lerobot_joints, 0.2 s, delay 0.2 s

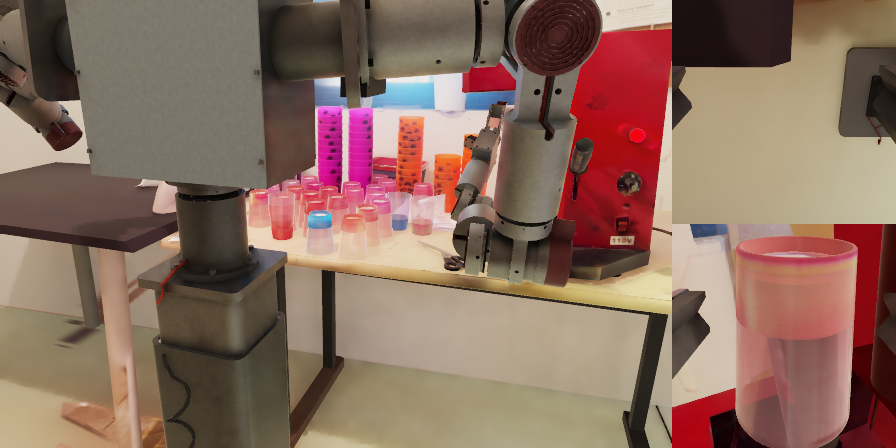R joints 105 -93 -76 -72 19 -27 -105, 606 -364 316, 93 -11 36, -37 -8 93, 77. L joints 36 47 -64 -114 -80 130 -69, 308 471 184, -3 1 -100, 0 -100 -1, 82. Camera -682 -428 456, 89 33 -30, 34 -94 -1
{"right_j1.pos": 105.3, "right_j2.pos": -92.6, "right_j3.pos": -75.7, "right_j4.pos": -71.8, "right_j5.pos": 19.1, "right_j6.pos": -27.1, "right_j7.pos": -105.2, "right_grip.pos": 94, "left_j1.pos": 36.0, "left_j2.pos": 47.3, "left_j3.pos": -64.4, "left_j4.pos": -113.7, "left_j5.pos": -80.5, "left_j6.pos": 130.4, "left_j7.pos": -69.4, "left_grip.pos": 99}

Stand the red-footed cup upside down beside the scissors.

{"right_j1.pos": 108.7, "right_j2.pos": -91.7, "right_j3.pos": -75.0, "right_j4.pos": -70.0, "right_j5.pos": 19.0, "right_j6.pos": -25.1, "right_j7.pos": -105.3, "right_grip.pos": 87, "left_j1.pos": 36.0, "left_j2.pos": 47.3, "left_j3.pos": -64.4, "left_j4.pos": -113.7, "left_j5.pos": -80.5, "left_j6.pos": 130.4, "left_j7.pos": -69.4, "left_grip.pos": 99}
